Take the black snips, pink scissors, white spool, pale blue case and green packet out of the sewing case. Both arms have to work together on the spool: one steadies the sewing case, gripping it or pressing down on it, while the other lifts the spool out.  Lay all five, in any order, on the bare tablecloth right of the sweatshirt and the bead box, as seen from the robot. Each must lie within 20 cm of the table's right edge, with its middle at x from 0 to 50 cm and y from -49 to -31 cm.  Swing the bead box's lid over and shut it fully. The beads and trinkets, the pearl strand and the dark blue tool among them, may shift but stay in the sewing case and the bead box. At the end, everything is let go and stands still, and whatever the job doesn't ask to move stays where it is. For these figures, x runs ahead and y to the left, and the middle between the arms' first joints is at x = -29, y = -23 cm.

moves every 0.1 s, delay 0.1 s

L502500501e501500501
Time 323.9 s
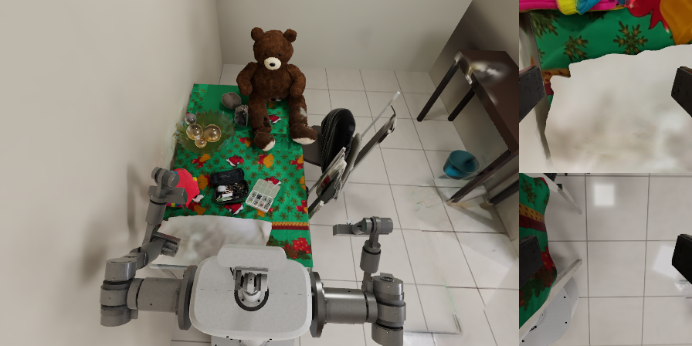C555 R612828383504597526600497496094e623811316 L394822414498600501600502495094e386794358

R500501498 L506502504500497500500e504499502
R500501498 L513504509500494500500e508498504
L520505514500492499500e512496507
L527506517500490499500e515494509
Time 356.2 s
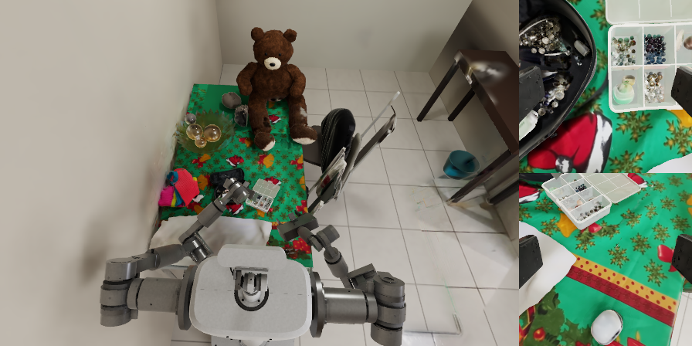C555 R537810399475569568591492541094e604813322 L487831443517592537589501455093e426791359

Re529482533
Re529482533
R499500502e496502496
R497501510503497497500e497501497
R493502519506493494500e502499502
R491503529509491491500e505497507
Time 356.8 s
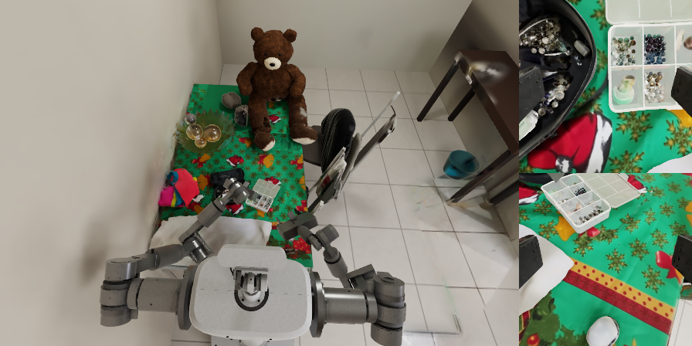C555 R536810402475567569589488544094e604813322 L487831443517592537589501455093e426791359

R490504537511489488500e507496510
R490506543513487485500e508495511
R491508547515486483500e510494512
R492510549517485481500e511494512
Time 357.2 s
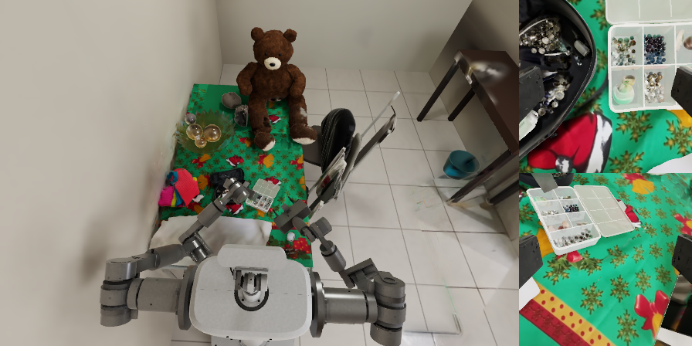C555 R532812418474560576575463555094e606811326 L487831443517592537589501455093e426791359

R494511550518485479500e511493513
R497512550518485478500e510492514
R499512548518486477500e510492514
R502512544517487477500e510491514
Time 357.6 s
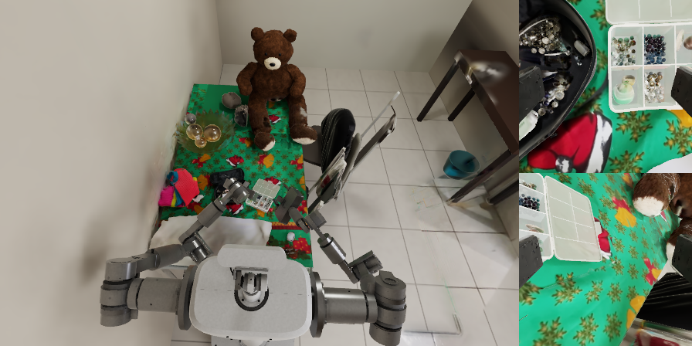C555 R530817442474547585539425553094e611808332 L487831443517592537589501455093e426791359

R503512540516487478500e510492513
R505512536515488479500e509492511
R506511530514490481500e508493509
R506508523511492485500e507494507
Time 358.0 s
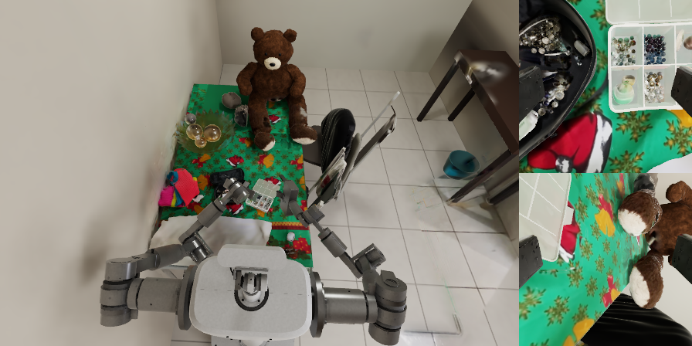C555 R532821456473538588506409541094e614805336 L487831443517592537589501455093e426791359

R505506516508494489500e505496505
R504503510505497494500e503497503
R502501504501499497500e501499502
hold
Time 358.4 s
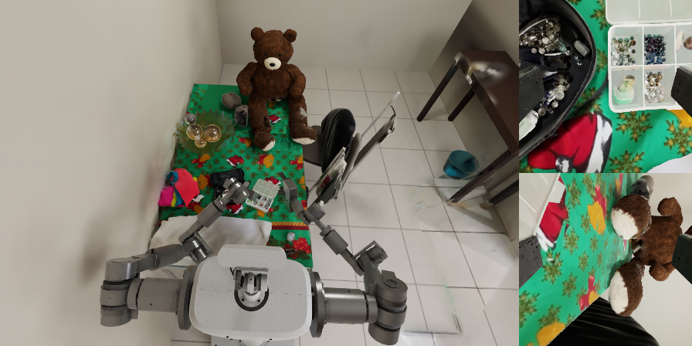C555 R534823461472534590490406532094e616803338 L487831443517592537589501455093e426791359

hold
hold
hold
R501501500 L500503500500500500495
R501502500 L500505500500500500495
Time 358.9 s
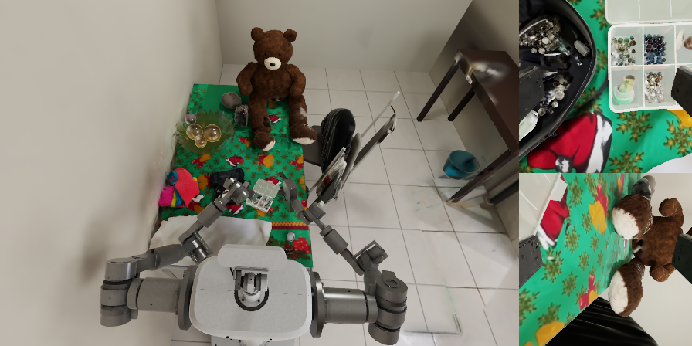C555 R534824461472534590489406532094e616803338 L487831443517591537589501455091e425790360

R501503500500501500500 L500506500500500500494e484497509
R502503500 L501507500500501500494e480496512
R502503499 L498507501500501501494
R501503499 L500508500500500500494
